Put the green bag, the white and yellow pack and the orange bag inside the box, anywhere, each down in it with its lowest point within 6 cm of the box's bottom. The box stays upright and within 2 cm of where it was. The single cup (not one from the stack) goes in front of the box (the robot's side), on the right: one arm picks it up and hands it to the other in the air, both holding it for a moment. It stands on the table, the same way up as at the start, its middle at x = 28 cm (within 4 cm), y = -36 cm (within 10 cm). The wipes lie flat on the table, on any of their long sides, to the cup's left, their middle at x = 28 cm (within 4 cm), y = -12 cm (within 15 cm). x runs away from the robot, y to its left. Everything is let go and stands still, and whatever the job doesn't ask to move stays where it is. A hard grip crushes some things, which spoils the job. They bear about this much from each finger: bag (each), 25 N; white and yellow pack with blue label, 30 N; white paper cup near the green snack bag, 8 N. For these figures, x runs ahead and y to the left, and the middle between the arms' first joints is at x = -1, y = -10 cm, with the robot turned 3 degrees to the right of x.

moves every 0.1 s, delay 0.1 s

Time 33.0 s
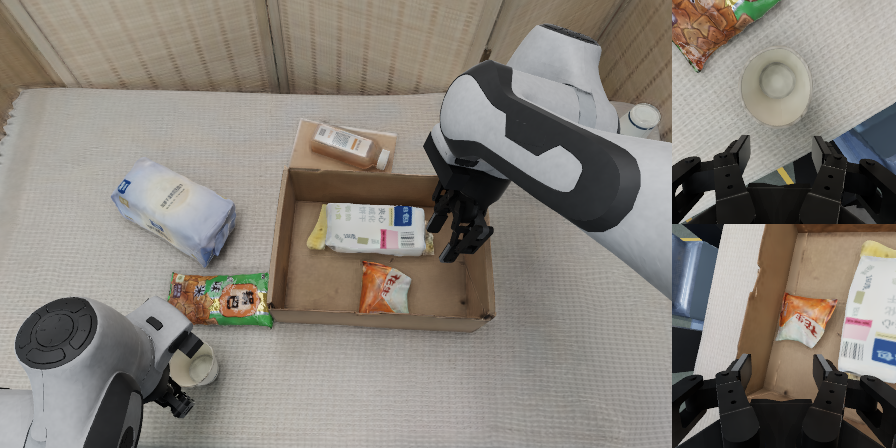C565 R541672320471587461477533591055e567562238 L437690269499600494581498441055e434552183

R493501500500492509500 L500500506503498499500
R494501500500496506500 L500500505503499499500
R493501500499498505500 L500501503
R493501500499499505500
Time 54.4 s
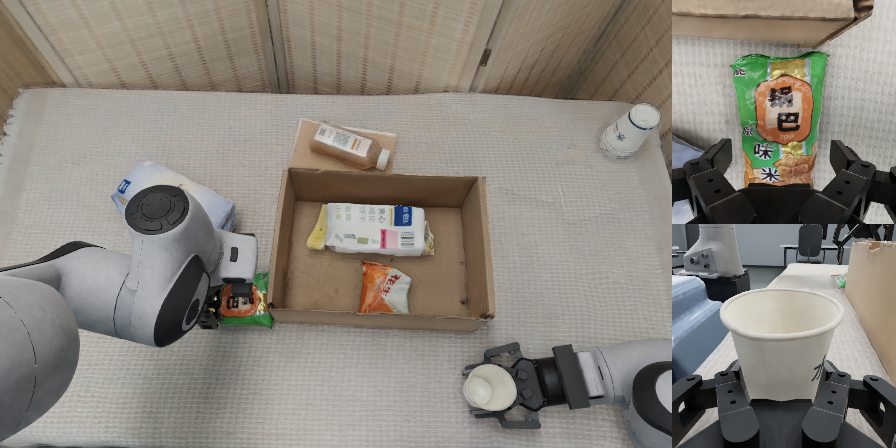C565 R556712269404528490489499599055e631639170 L451702309499600499498499400085e434557231

R503501500
R503501500
R503501500
R503501500
R503501500500500498530 L500511501500499500481
R503501500500500498530 L500522501500499500481
R512497502499500499526 L500529502501499500485
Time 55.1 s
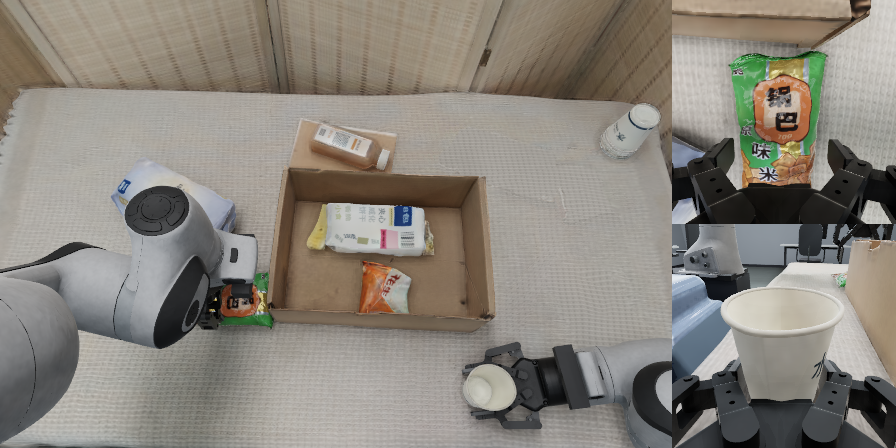C565 R557713269405529490489499599063e631639170 L451702309499600499499499400077e434557232

R518491502499500500517 L501533504501500499494
R532481503500500500508 L502532506
R543472505 L502529507
R536447504 L499522507
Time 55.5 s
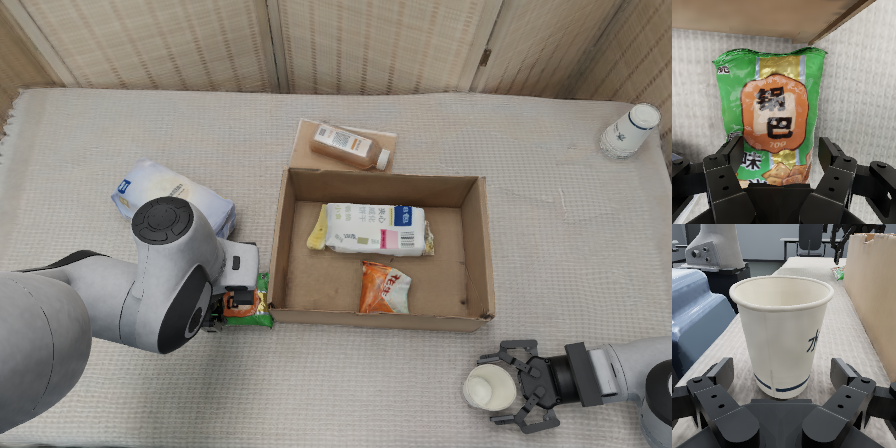C565 R564712270405531490489500599085e631638169 L450709307499600498500498400066e434559236

R524427502e494473483 L496515507
R503412500499500500500e492465480 L488512502
R486406499499499498500 L479511498
R458416501500499493500 L472511494
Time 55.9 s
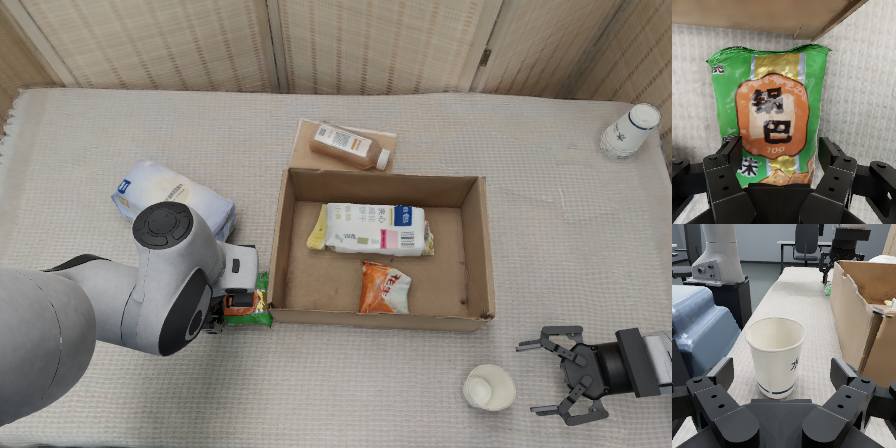C565 R574694273405531492491499600085e630634166 L449711307500600498500498400066e434560238

R436430503500498488500 L467510490
R416455508500498483500 L465509486
R403475511500499480500 L464507484502503500500
R398492513500499477500e506440547 L465506484502503500500
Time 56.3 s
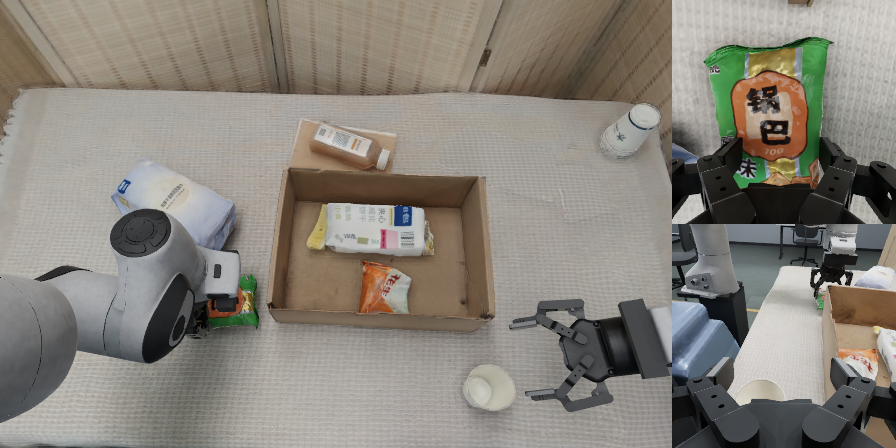C565 R558672278410544493491498600085e629624167 L441712304499600498501498400066e431559237

R398503513500498475500e506435566 L466505484502503500500
R400508513500498474500 L466504485502503499500
R403511512501498473500 L467503486502503499500
R406513512501498472500 L468503487502503499500
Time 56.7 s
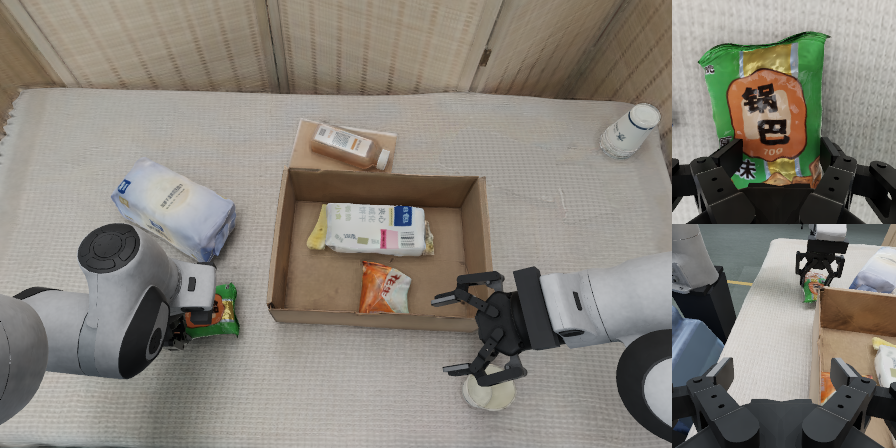C565 R532669285420560494491498600085e631612182 L433712300499600498501498400066e429558235

R408515512501498471500 L470503488502502499500
R411517513502498470500 L479503492
R413518516503498469500 L487503496
R416517520504498468500e392413589 L494490498502502499500
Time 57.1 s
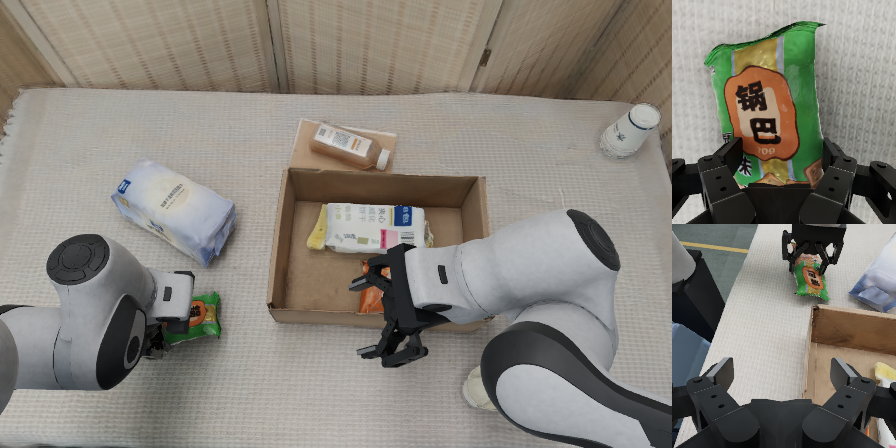C565 R504669290436576493490500599085e623593212 L426712297499600498501498400066e427557233

R417516523505499468500e378422575 L496476500
R418516526506499469500 L483464500502500499500
R421517528506500470500 L470453502501499499500
R446516521505500477500 L472462501
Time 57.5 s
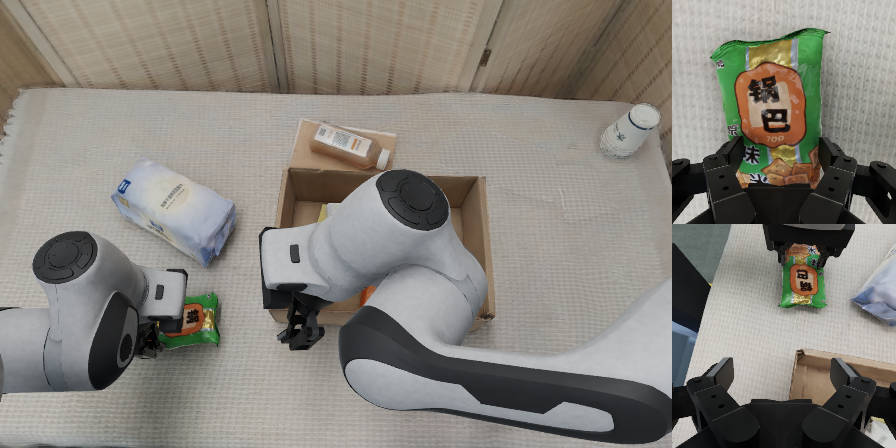C565 R474672297461592494488501599085e592574238 L423705297500600498502498400066e427555226

R455524519504500480500 L457470502501498498500
R474522513503501486500 L468484501
R469533512501501486500 L456490502501497498500
R476528507500500489500 L467495503
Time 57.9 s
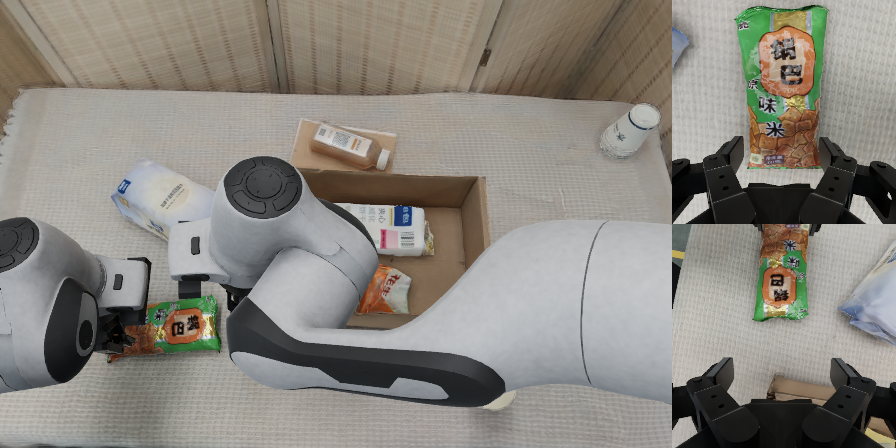C565 R461677303477597498489499599085e567569247 L413697297500600500506500400066e426552218

R477545504501499491500 L456500506500497498500
R479560503501499492500 L447503508500496497500
R485567500500499495500 L451514508500496497500
R487566497 L459526508500498498500
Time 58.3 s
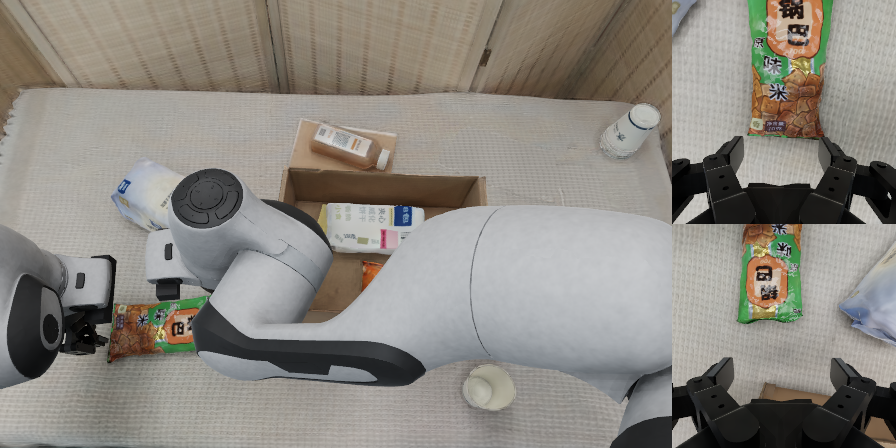C565 R457688305487599500489499599085e557573253 L402696297502600501511500401066e424553218

R488546497 L475527508
R489525498499499503500 L487523510
R490507501500499504500 L492516512
R490498501501499503500 L493510512
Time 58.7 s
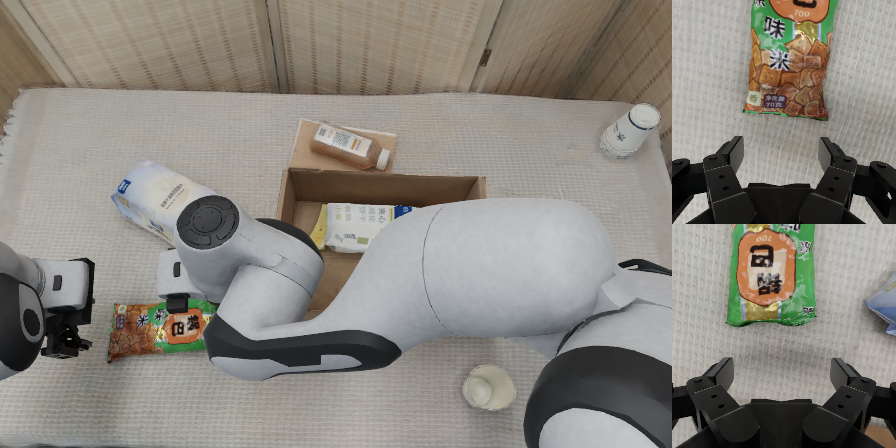C565 R456703304489599497489502599085e552580260 L396701296503600498514498401066e421554223

R491496500502499503500 L493506512
R491497498502499503500 L494505509
R493498497 L496505506
R497499497 L497503502
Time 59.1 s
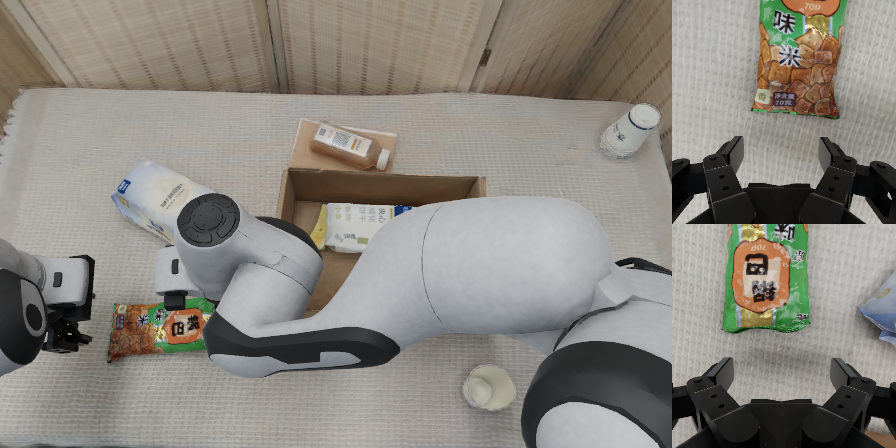C565 R454703305486599498488500599085e552581260 L394702299503600500512500401066e421555226

R501500498 L499502500
R503501498
R504501499
R504500499 L501498500
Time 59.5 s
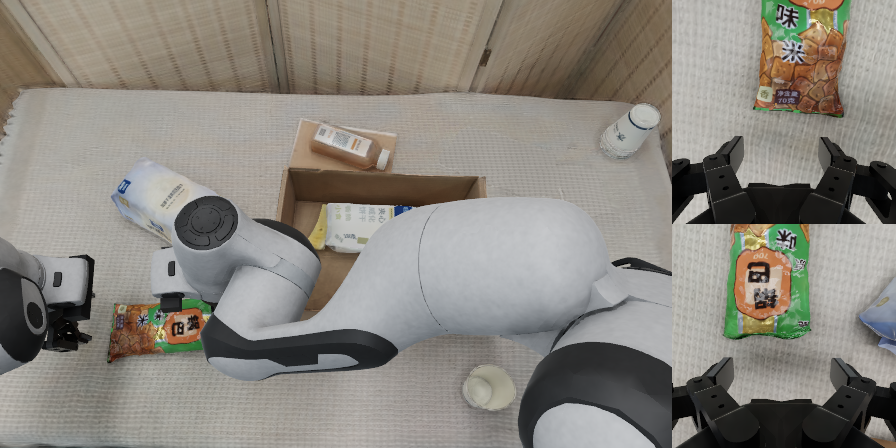C565 R453703305485599498488500599085e552581260 L394703299503600500512500401066e420556227

R503499499 L501498500
R502498500 L501498499
R502498500 L500498499
R502498500 L500498499
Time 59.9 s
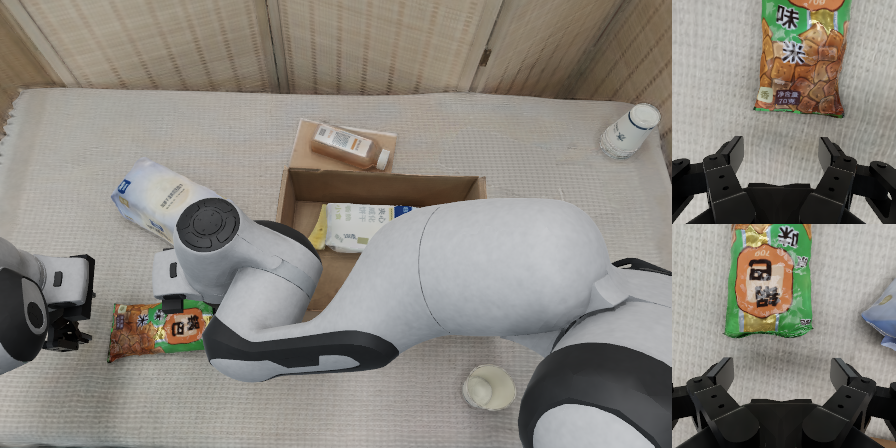C565 R453703305486599498488500599085e552581260 L394703300503600500512500401066e420556227

L500498499
L500498499
L500498499
L500498499
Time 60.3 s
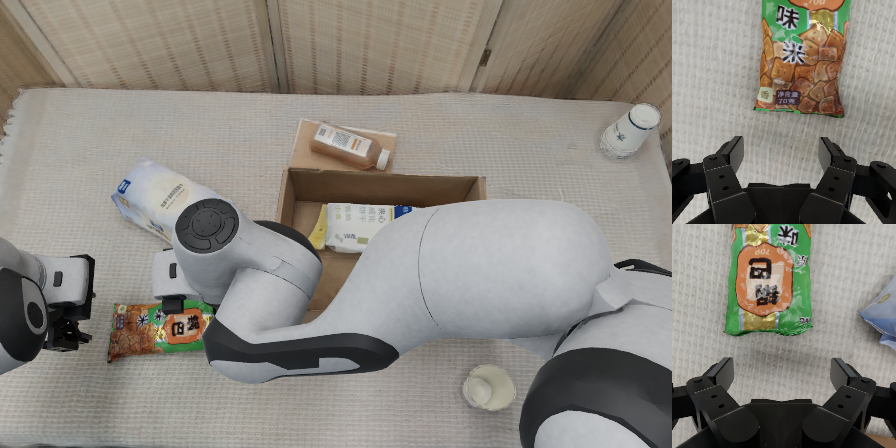C565 R454702305486599499488499599085e552580260 L394703300503600500512500401066e420556227

hold
hold
L501500498
L501500498
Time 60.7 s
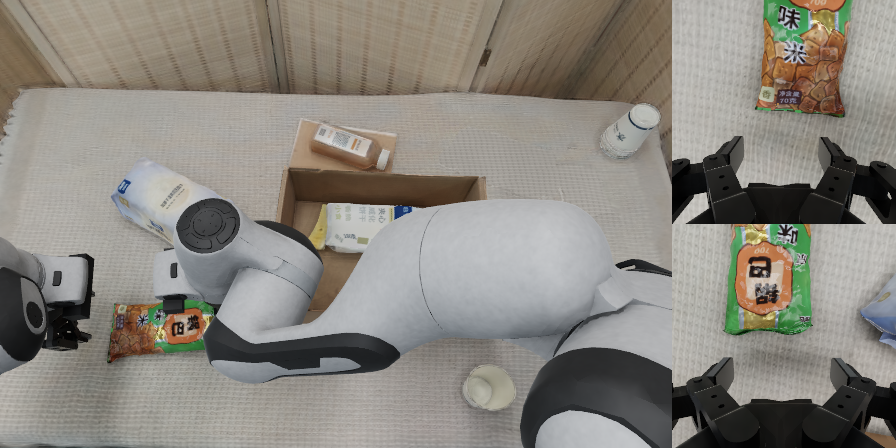C565 R454702305486599499488499599085e552580260 L394703300503600501512500401066e420555227

L501500498
L501500498
R498506490499502500460 L501506493499502500466
R497512481499505500460 L501512489499504500466
R496522482500504500460 L502522490499504500470
R496530488500502499469 L501530495500504500480
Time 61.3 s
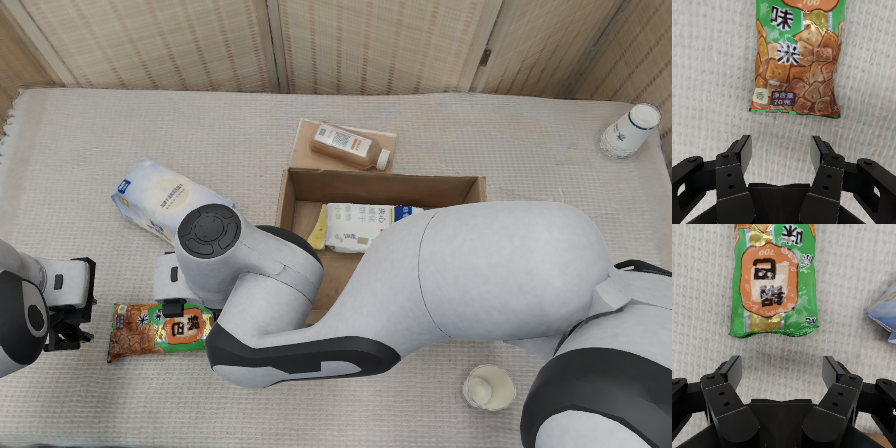C565 R454704302485599498491500600066e552580260 L394704298503600500511499401047e420556228

R497527495501501499479 L500530499501503500490
R496522500500500500488 L499528503
R495518502 L499524504
R495515503 L498520505
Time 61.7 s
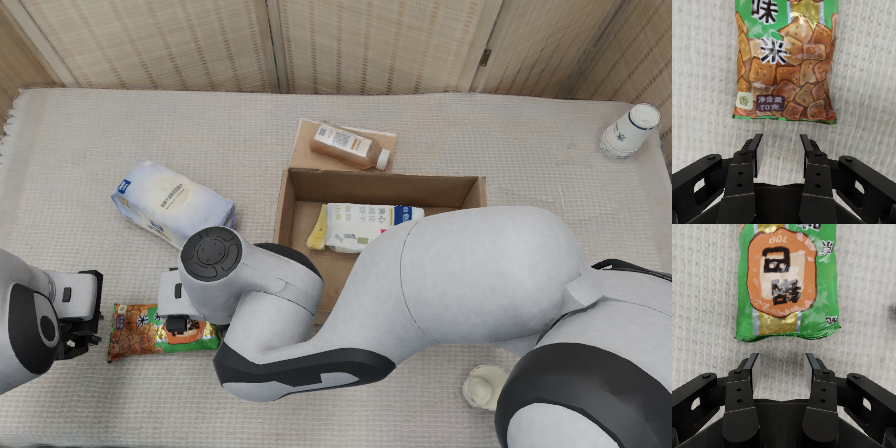C565 R454711299486599499492500600040e549582261 L395711296504600500509499400032e419557232

R494512503 L498514506
R493509503 L498510507
R492507503 L498508507
R492506504 L498507508
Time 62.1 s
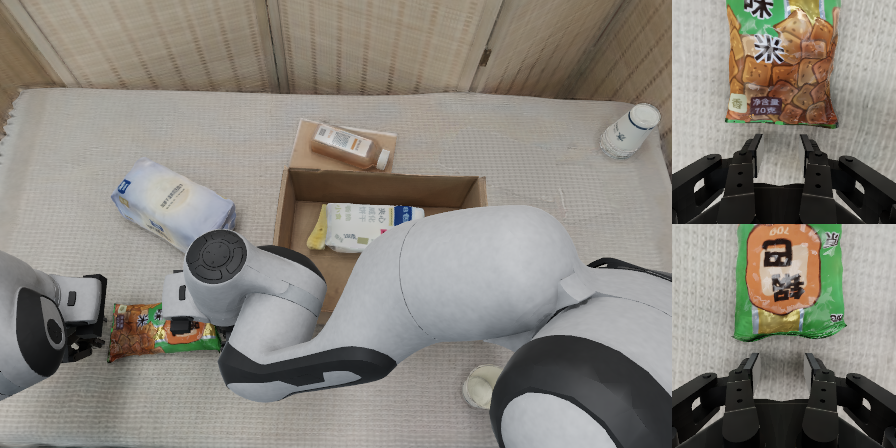C565 R455712299486599498492500600040e549583262 L395712295504600499509499400032e418558234

R493505504 L497507507
R494505504 L497507507
R491504504 L502506507
R489503503 L507505505
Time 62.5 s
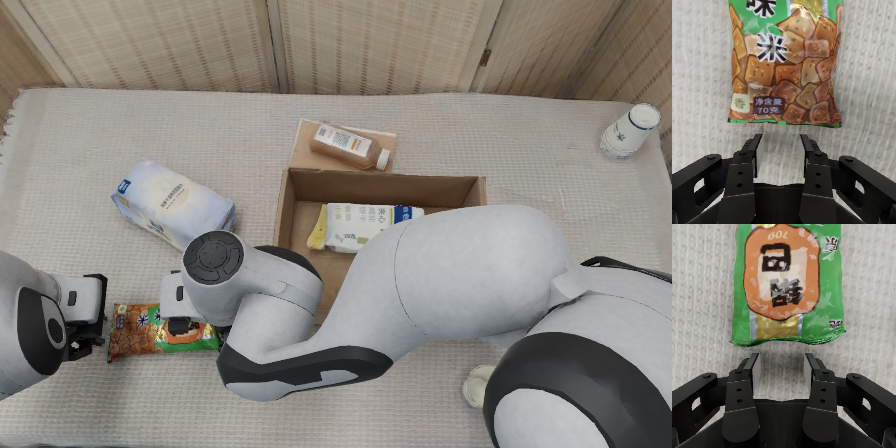C565 R453714300486599499492500600040e548584263 L395713296503600500508500400032e418559235

R486501501 L512504504
R484499500 L515502502
R484497499 L516501502
R485495498 L518500501
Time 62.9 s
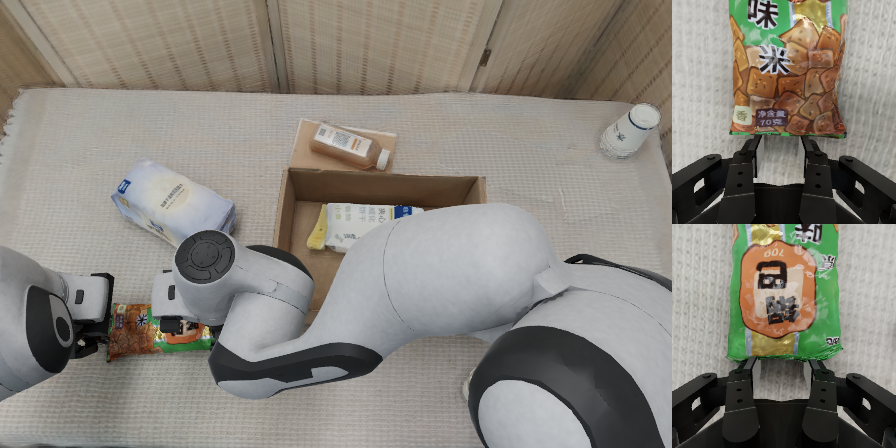C565 R449714300485599499492500600040e546586264 L397714297504600500506500400032e418560236

R486495499 L518500499
R486494499 L519501498
R486493499 L519500497
R486492499 L519499497
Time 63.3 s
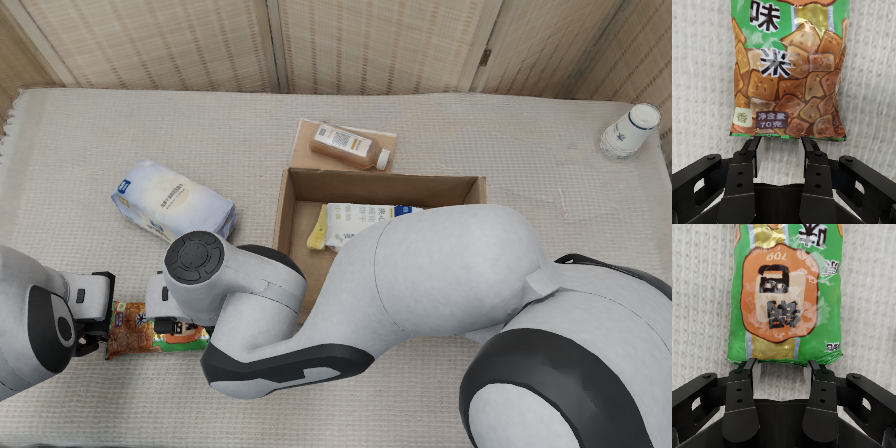C565 R448714300487599499491500600040e545586264 L397714298503600501506501400032e418560236

R486477498 L519484496
R486462498 L519469496
R486449497 L519456496
R488439496e507469476 L520446493497498499500
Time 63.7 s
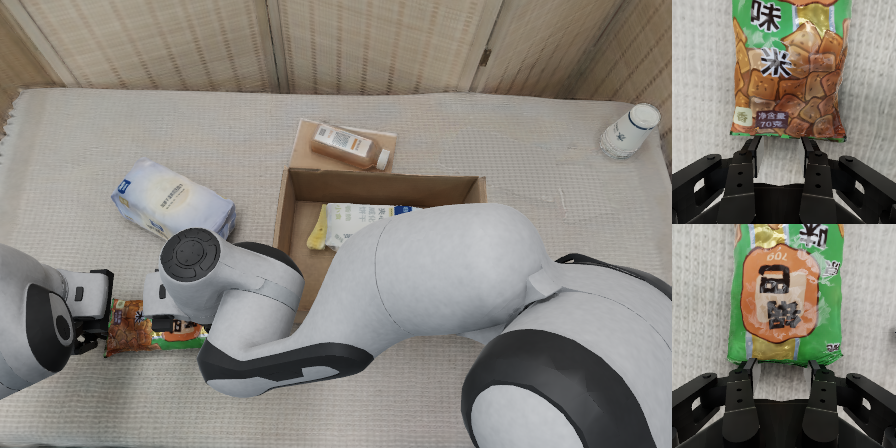C565 R448712300488599499491500600040e545585263 L396712299503600503507502400032e418559234

R489449494e504472478 L522456491497498499500
R490463492 L523470488496498499500
R491477488 L524484486496499499500
R491486485498498502500 L524494484495499499500
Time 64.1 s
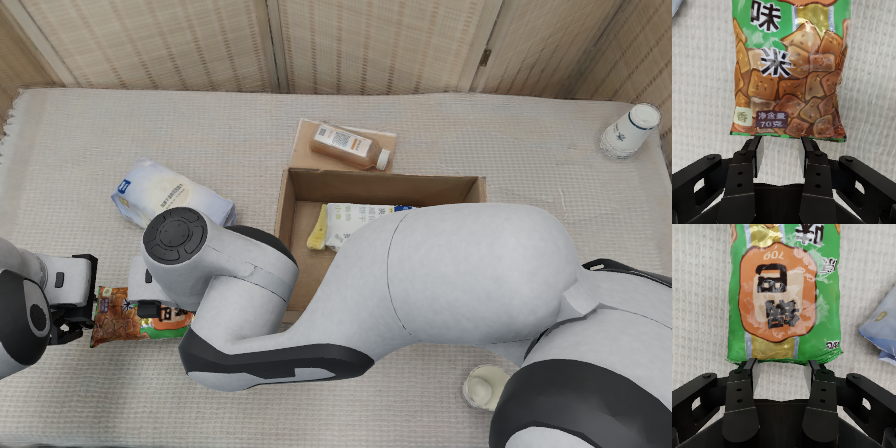C565 R447700303488599501494498600040e547580259 L396700301502600505507504400032e421555225

R490489484497498502500 L524498485495499499500
R490489485497498502500 L523498486495499499500
R489488487497499503500 L523497488495499499500
R489488487498499503500 L522497488495499499500
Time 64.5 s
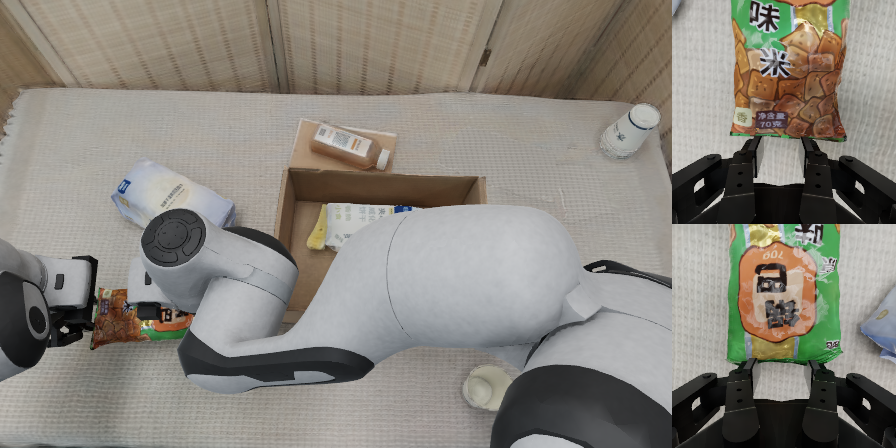C565 R448701302489599501493498600040e547579258 L396700300503600504507504400032e422554223

R489488487498499503500 L522497488495499499500
R494475488498499503500 L527484490495499499500
R499462490498499503500 L532472492496499499500
R508442491498499503500 L541451495496500499500
R516427492498499503500 L548434498496500499500
R525420493499500502500 L558425500497500499500
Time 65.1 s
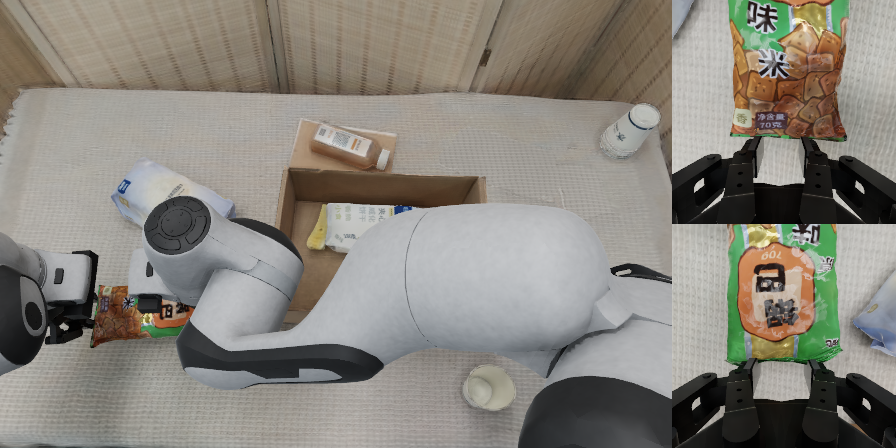C565 R450693303488599500494500600040e550576255 L399694301503600503507503400032e424553219

R533422492 L565423500497501500500
R538436490 L570435499497501500500
R541451487499499501500 L572448498496501500500
R542468486498500501500 L574463499496501500500
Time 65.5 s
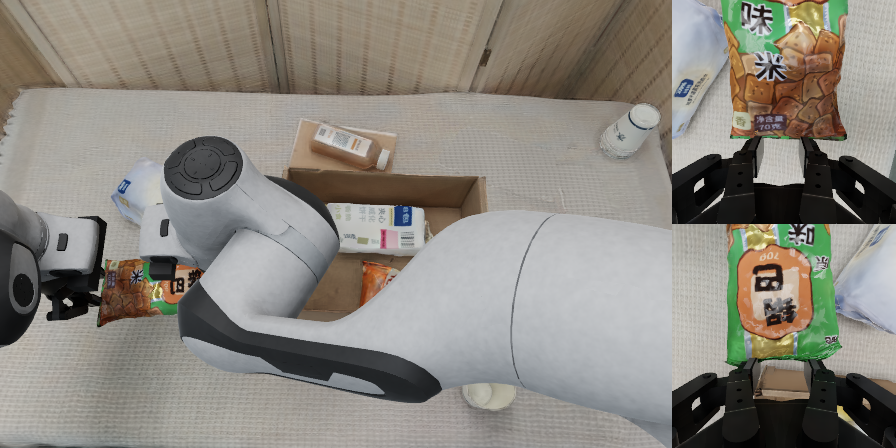C565 R462671308487599501497498600040e560565243 L411674305503600504504503400032e429551205

R543479486e518479457 L574473500496501500500
R546488488497500501500e522486465 L577481502496501499500
R548494489 L580485503496501499500
R553500490497500501500 L585489505496501499500
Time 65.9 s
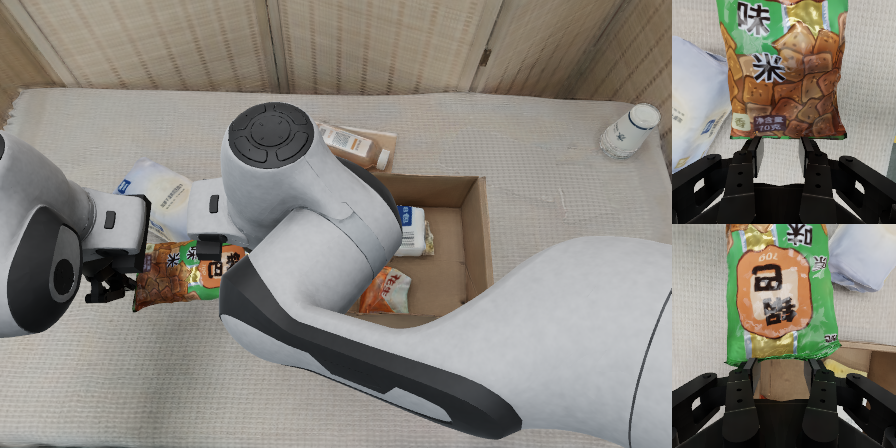C565 R479662311487599503499497600040e568560232 L427667309502600504502504400032e432550201

R557504491497500502500 L590493508495501499500
R559506491496500502500 L593496510495502498500
R559507491496500503500 L595498511495502498500
R558507490496499503500 L595499512495502498500
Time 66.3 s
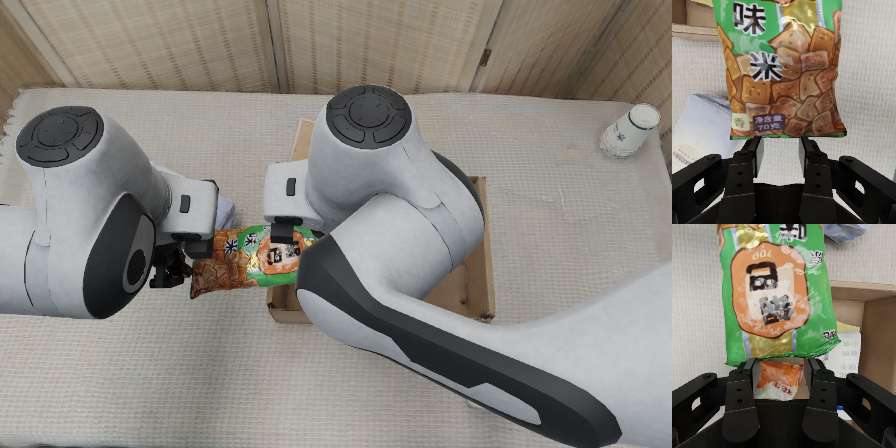C565 R501661315489599504504497600040e577559225 L449665313502600504499504400032e434551204

R556506490496499504500 L594499513495502499500
R554509490496498504500e546516483 L593502513495502499500
R551512490497498504500e542516485 L591505514496502500500
R544525489497498504500 L585517513496502501500
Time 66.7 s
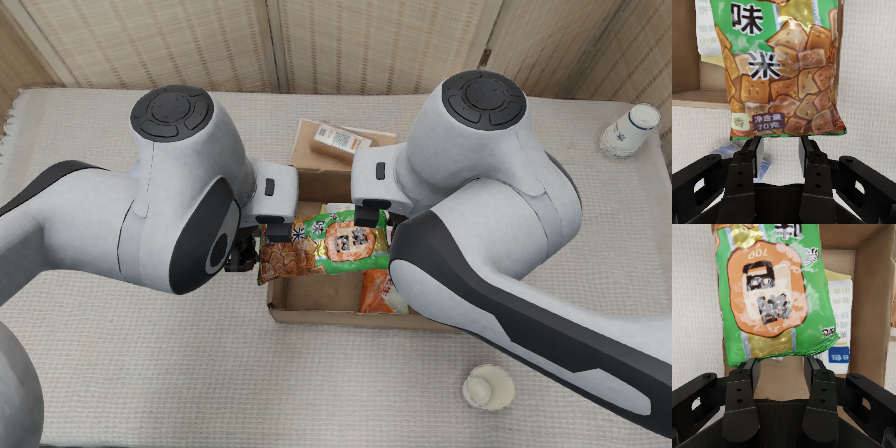C565 R525662320490599504508497600040e589562220 L473665318504600503496503400032e436552214

R539537489496498504500 L580528513496502501500
R524555487496497504500 L567546510497502501500
R512568487497497504500 L555559510
R495576485497496503500 L539568508
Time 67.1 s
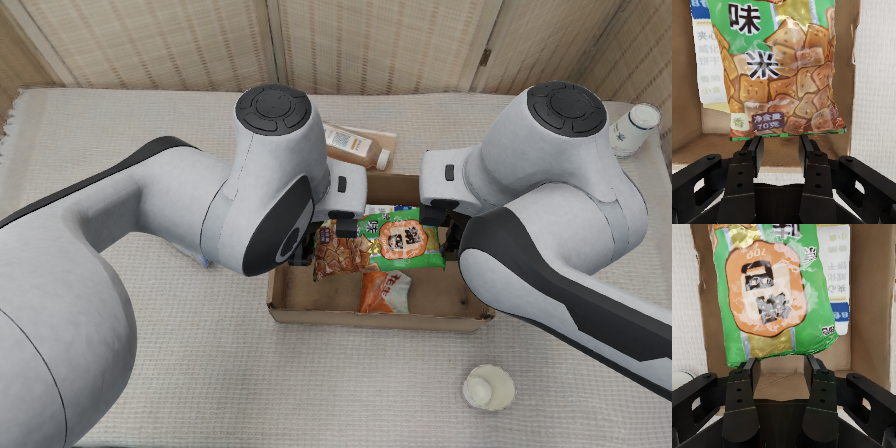C565 R546673322489599504511497599040e596566220 L493676321504600500493500400032e440557230

R484578484497495503500 L528572505
R477570485497495503500 L521564504
R475560487498497503500 L518555503
R476544489498498504500 L517538502
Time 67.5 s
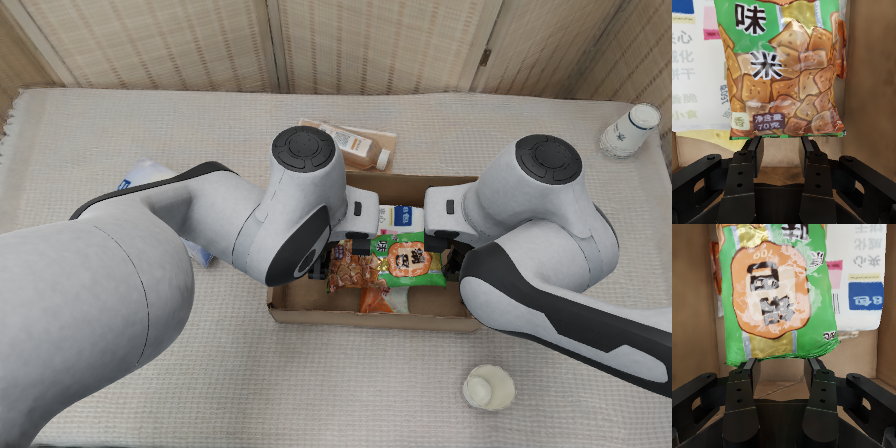C565 R547693321490599502508498600040e596569227 L495695322504600498493498400032e442563242

R477531490499499504500 L517524502
R478517492499500504500 L518510501
R479508494499500504500 L518501501
R479503494499500504500 L518497501
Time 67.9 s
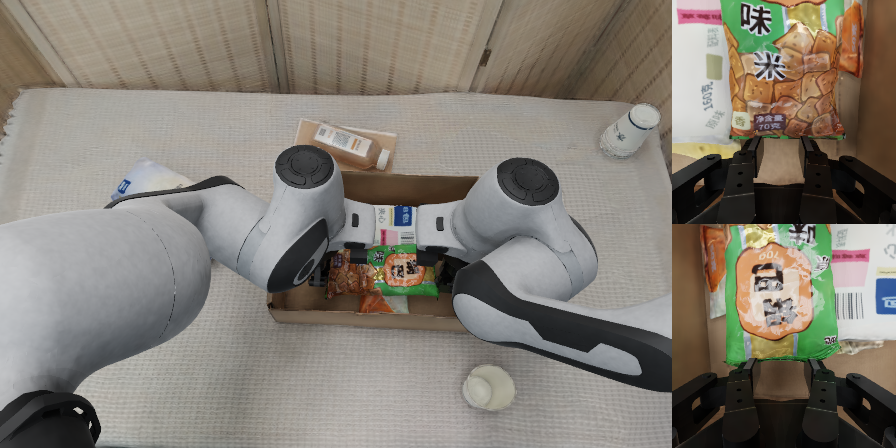C565 R547702319490599501507499600040e596572233 L495704322504600497493497400032e443568249

R479502495500500504500 L518496501
R479502494500500504500 L518496500
R479502494499500504500 L518496499
R479502493499500504500 L517496499
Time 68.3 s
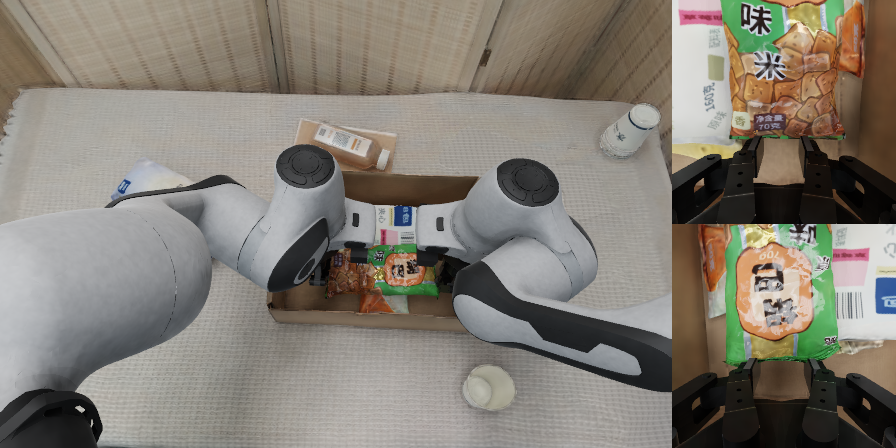C565 R547702320490599502507499600040e596572233 L495704323504600497492498400032e443568249

R479502493499500504500 L517497499
R492503492499500504510 L505497500502499501518
R504504491499500504510 L493498502502499501518
R511502491499500504507 L486496502502499501514
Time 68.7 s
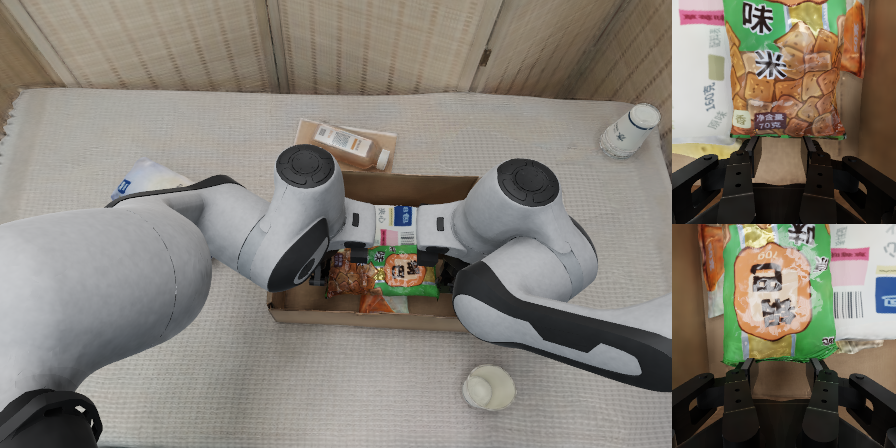C565 R547702320490599502507499600047e597572233 L495704323504600498492498400041e443568249

R517500489499499504500 L479495502502499501505
R513498489499498503500 L481493500
R507495488498498503500 L485490498
R500483487498497502500 L490477495
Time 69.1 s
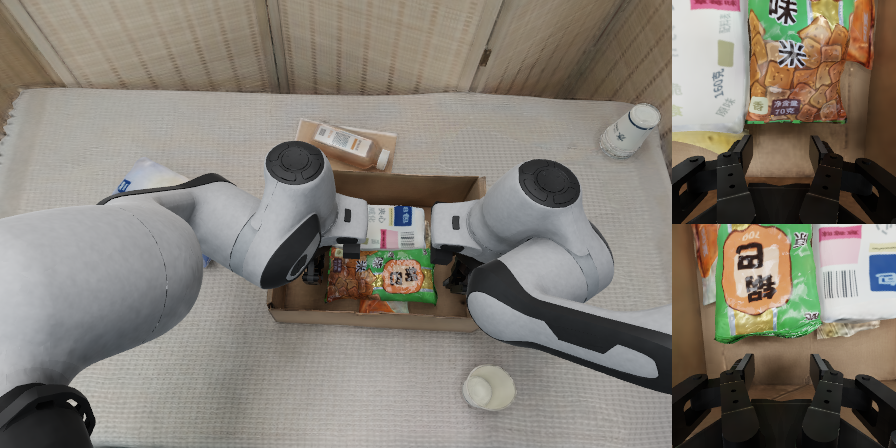C565 R552701321488599503510498599050e599573230 L492704325505600499493499400050e442567248

R496471486498497502500 L493465494
R496462484497497501500 L493453492
R499458481496497500500 L492447489500501503500
R501448479495497499500 L489433488499501503500
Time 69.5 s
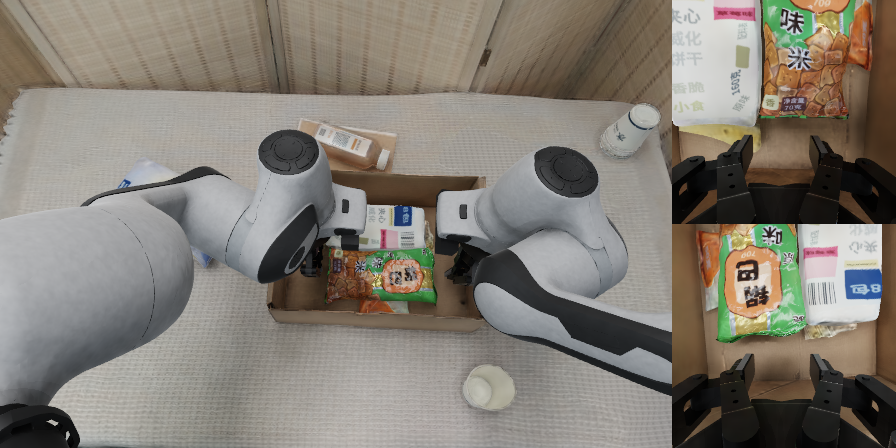C565 R551693323485599506510496599050e600571226 L493697327506600501494501400050e441565245

R501439478495497498500 L488422488499501503500
R482444482494500498500 L469427498498503503500
R463454486494502498500 L451436508499506503500
R441477489494505498500 L432459517498508502500
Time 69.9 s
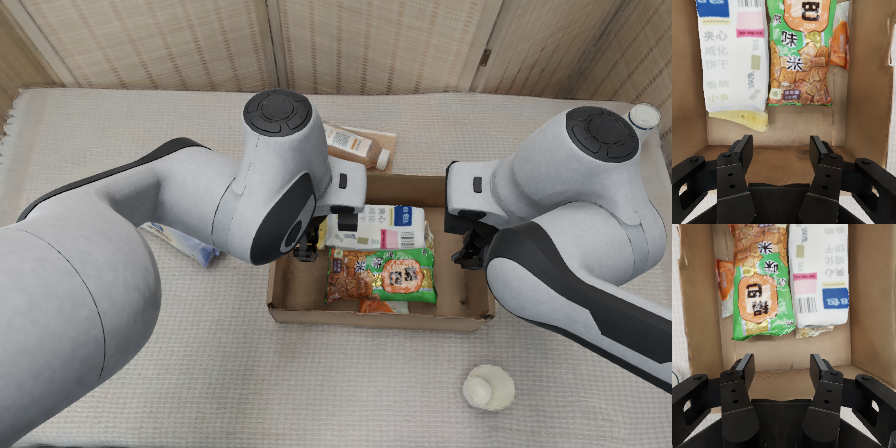C565 R548673323484598507511495599050e599567218 L490678328506600501491501400050e439559235

R428494491493508497500 L421479524498510502500
R422506492493509496500 L417493527497511501500
R421510497494510495500 L419499528497511501500
R424510501495511495500 L423500529496511500500
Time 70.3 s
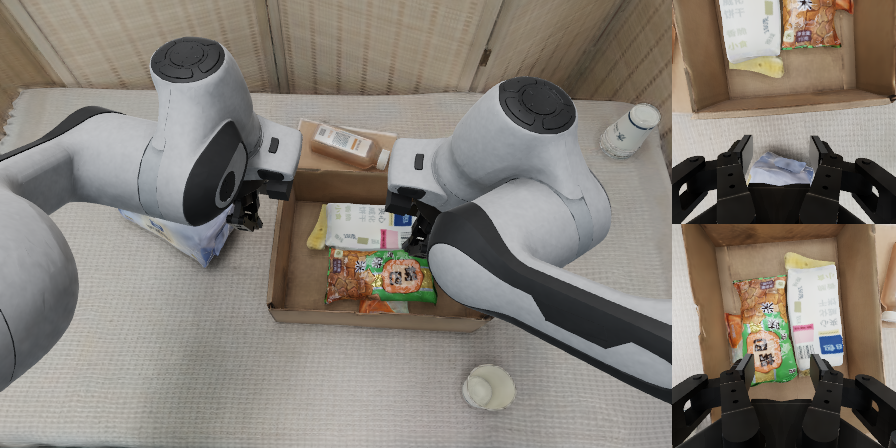C565 R523667325482598506519498598050e589564225 L464670338506600502480503402050e433557233

R427509504496512495500 L426499531496512500500
R429507506497513496500 L428499533496512500500
R429505507498513496500 L428499534496512500500
R428504507498513497500 L428499535496512500500
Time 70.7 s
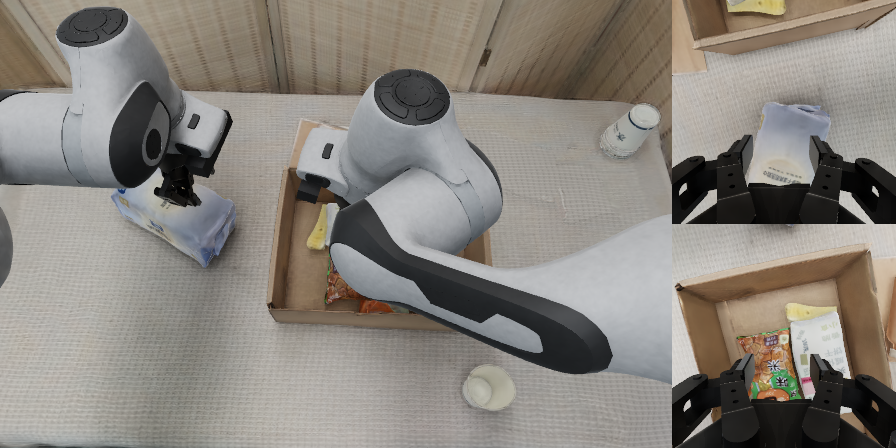C565 R502669328484599506529499596050e576563235 L443670347506600501470503405050e428560238

R427503507498512498500 L427499536496512500500
R427505508498512498500 L426502536496512500500
R427509509497511498500 L426505537496512500500
R431523509496511498500 L430517535496511500500
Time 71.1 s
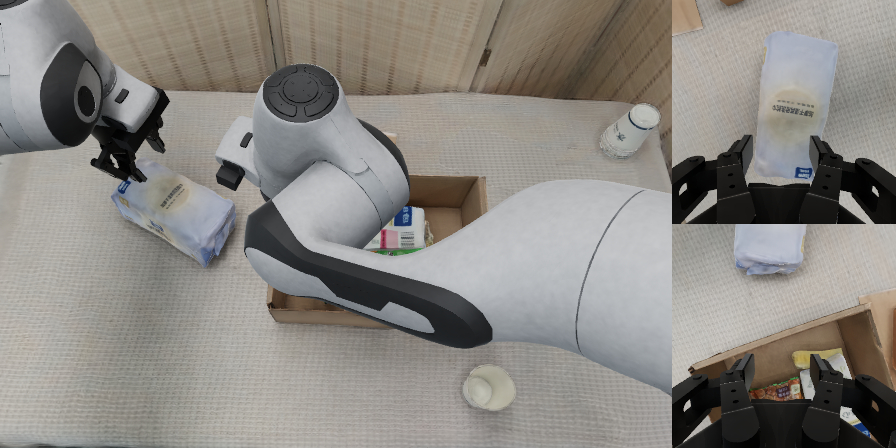C565 R478669331486599509542497591050e563566244 L420671358507600500459503409050e421565246

R434535510496510499500e458538544 L433529534496511500500
R445540509496508499500e463538539 L445534529496509501500
R456540508496506499500 L456534524495508501500
R473525507497504499500 L473522516496506502500
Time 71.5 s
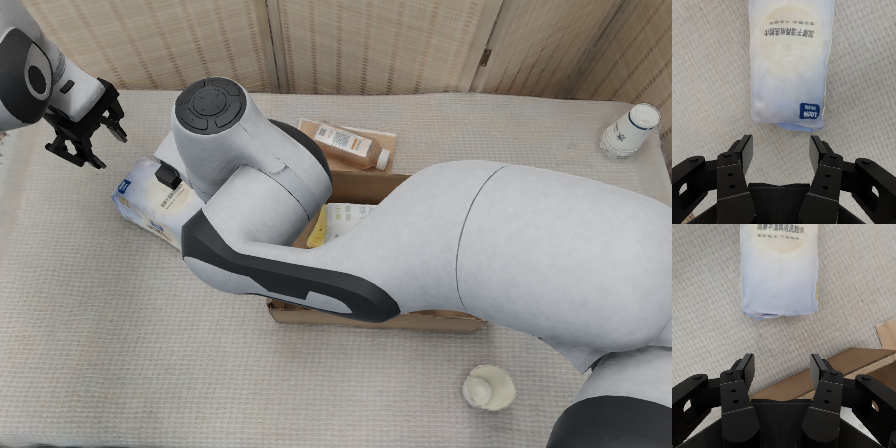C565 R457679334488599509551498586050e551575255 L399680368510600499450504413050e413575257

R487511506498502500500 L486509509496504503500
R497499505 L494499503496502503500
R501493504 L497493499496502503500
R502492501 L498492497496502503500
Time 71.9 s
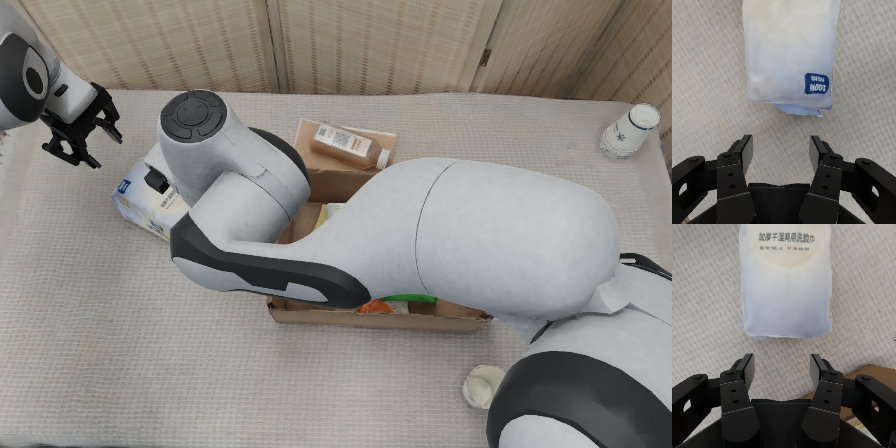C565 R453684335487599508553500585050e547581260 L396684371510599498449504414050e411581261

R501493499 L499493496496501504500
R501494497 L499496497497501503500
R501495496 L500498498498500502500
R500496496 L499500498
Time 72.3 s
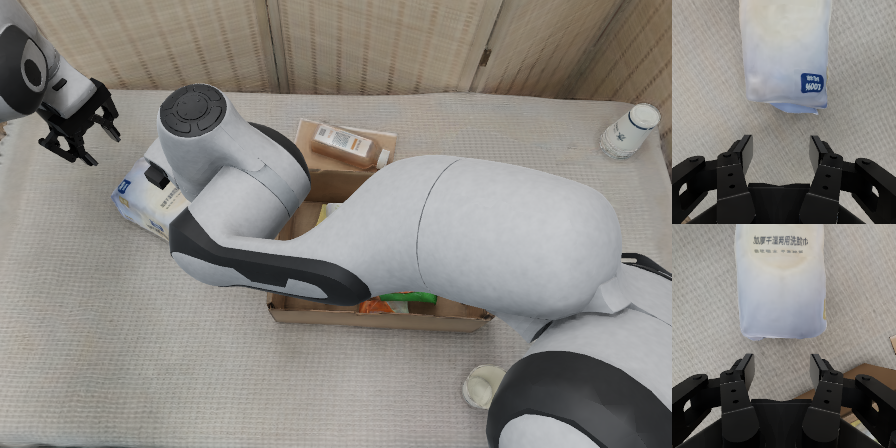C565 R453683336487599508553500585050e547581260 L396682371509600496446501416050e411581261

R501497497 L498501498
R502498499 L498501499
R503498500
R503499500
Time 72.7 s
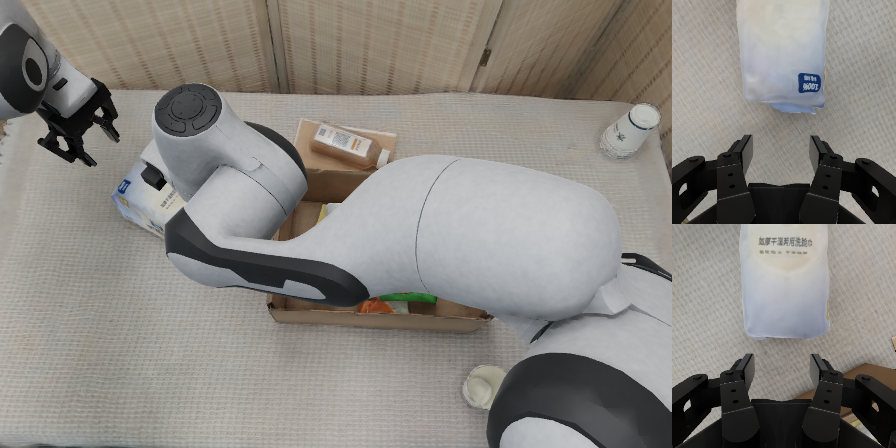C565 R453682336488599507553500585050e547580260 L396682370508600495447500415050e412581262

R502499500
R502500499
R502501499
R501501498
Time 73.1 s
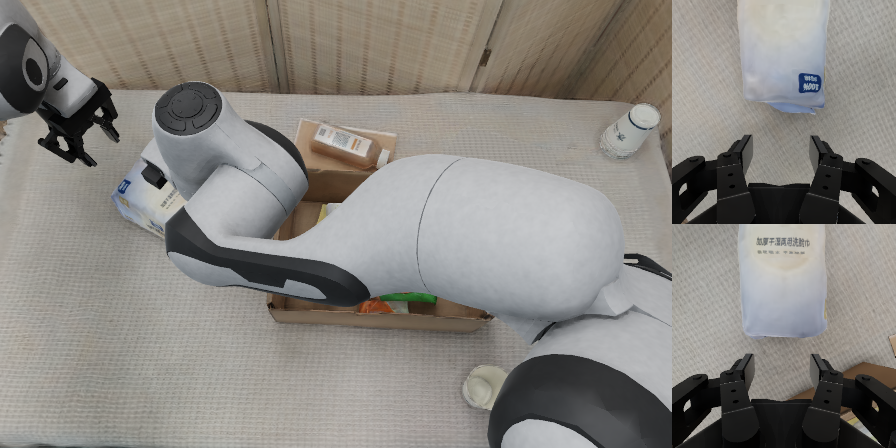C565 R453682336488599508553500585050e547580260 L396682370508600495447500415050e412581262

R501501498
R500501498
R500501498
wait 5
R500513500 L500514498
R500527501499499500500 L500528497500498500500
R499543502 L500544497
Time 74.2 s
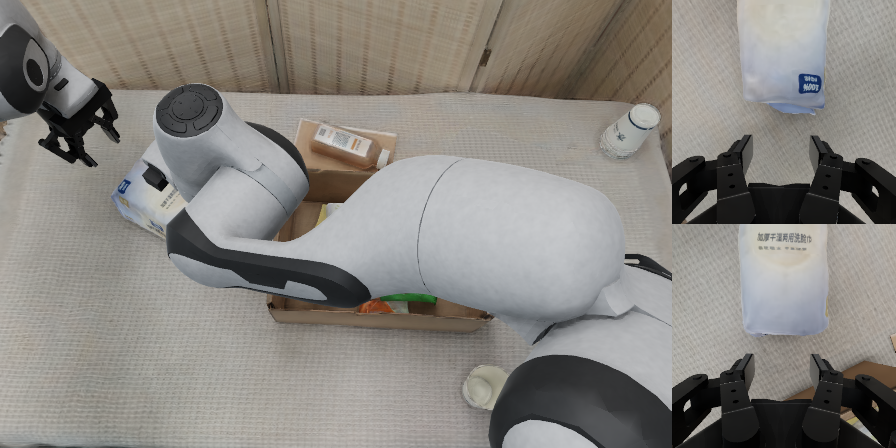C565 R454683335489599507552500585050e547581260 L396684370508600494448499415050e411582262

R496555504 L500554499
R492561506 L501557500
R489563506 L501555501
R488551506 L501541502
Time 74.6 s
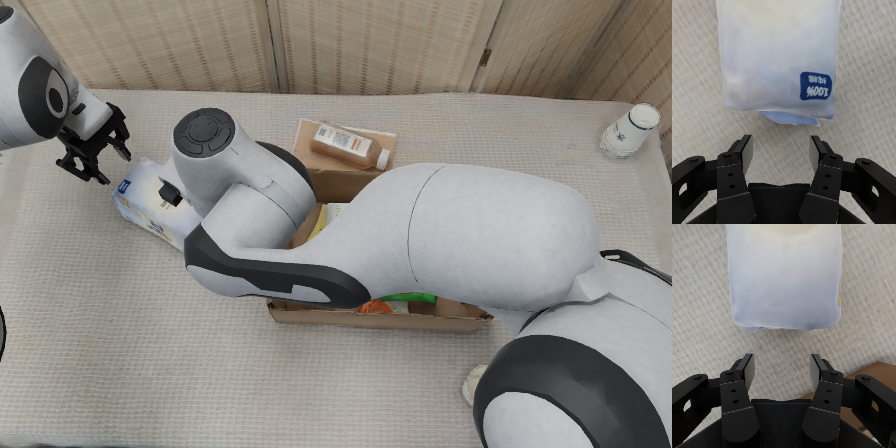C565 R456697334490599505550501586050e546585263 L396700369509599493449498414050e410587266

R488538508502502502500 L500528503
R489525510502502502500 L499516503503500502500
R489518511503503501500 L499510504503500502500
R490512512503503501500 L499504503503500501500
